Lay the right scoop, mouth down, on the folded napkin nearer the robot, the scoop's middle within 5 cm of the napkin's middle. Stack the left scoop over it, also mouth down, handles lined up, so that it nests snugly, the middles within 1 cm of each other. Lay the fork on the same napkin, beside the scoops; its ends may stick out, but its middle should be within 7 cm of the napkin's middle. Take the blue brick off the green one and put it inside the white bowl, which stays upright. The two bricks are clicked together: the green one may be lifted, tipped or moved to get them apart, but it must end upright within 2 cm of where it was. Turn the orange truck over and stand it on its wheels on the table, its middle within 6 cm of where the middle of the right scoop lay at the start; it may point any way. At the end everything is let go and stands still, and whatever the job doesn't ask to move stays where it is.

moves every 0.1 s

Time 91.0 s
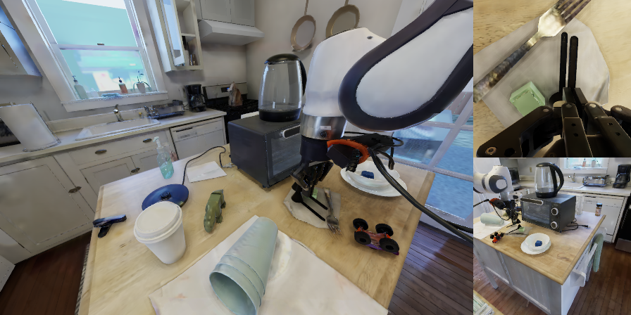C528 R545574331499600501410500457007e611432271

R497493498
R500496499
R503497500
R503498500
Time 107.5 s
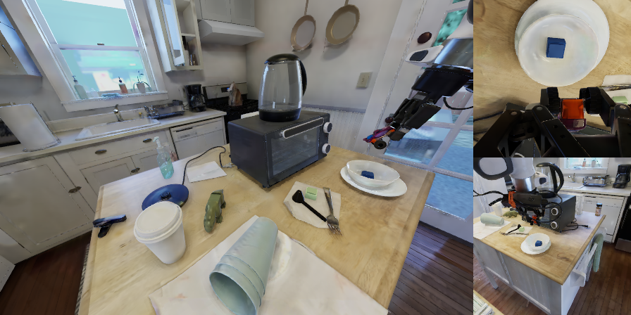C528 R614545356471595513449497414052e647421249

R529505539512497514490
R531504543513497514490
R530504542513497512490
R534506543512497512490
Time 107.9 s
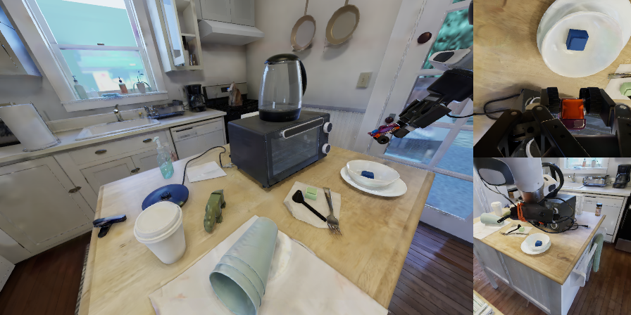C528 R623546363455587521451496413052e647422254

R537507543512497513490
R535507541511497511490
R540511541512498511490
R544515540512498512490
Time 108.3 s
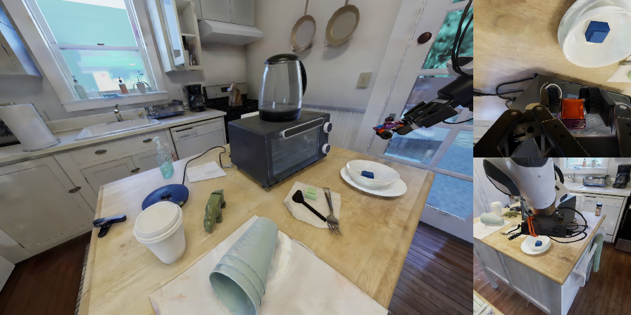C528 R631546370440575528454495412052e643424263

R542516537511498510490
R545525533511498510490
R544533530512498511490
R535532525510498508490
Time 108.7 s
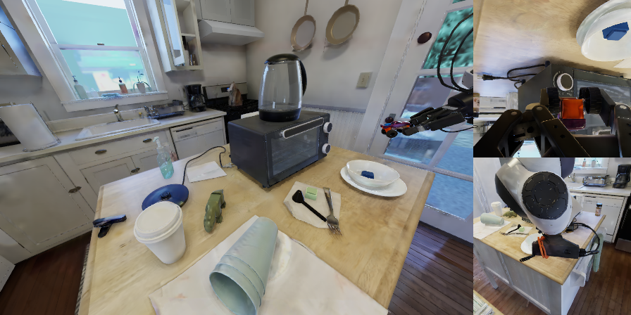C528 R641549374428561533455495411052e639429277

R524541516510498508490
R510547509511498510490
R504539508509498508490
R497541503508499505490
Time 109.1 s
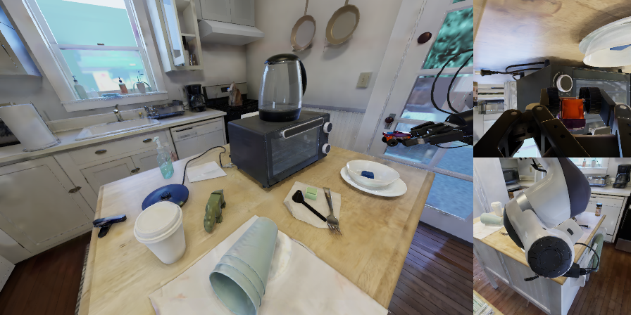C528 R642558373420549535457495410052e640437289

R491540501507499503490
R484538499507500502490
R488530500506500500490
R496522501505501499490
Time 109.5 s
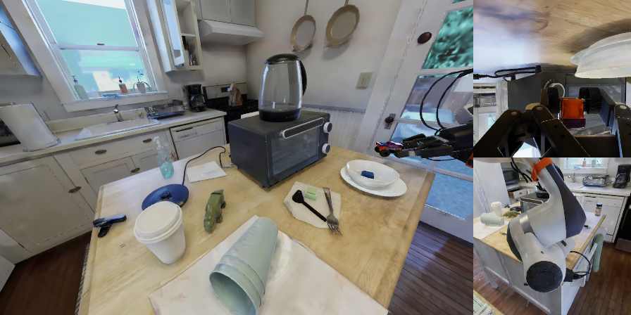C528 R636567370417543534460496409052e639442296

R512518500504502498490
R524518497504502497490
R536518493504502495490
R544517489502502493490
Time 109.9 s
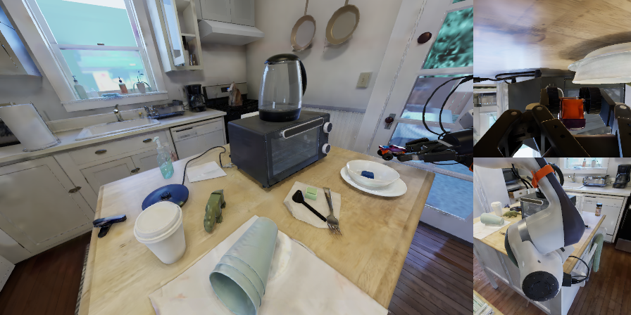C528 R640570368417543536458496409052e640443297

R546519487498501486490
R545520486495499480490
R536526490493499474490
R525530495491499471490
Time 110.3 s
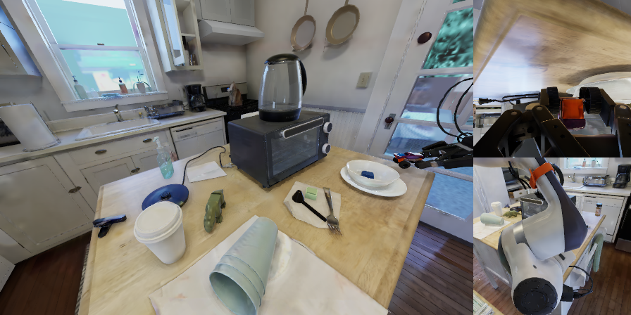C528 R652575363425557533458498409052e640443297

R515530498489499470490
R510530499489499470490
R509521501492500477490
R510511501496501485490
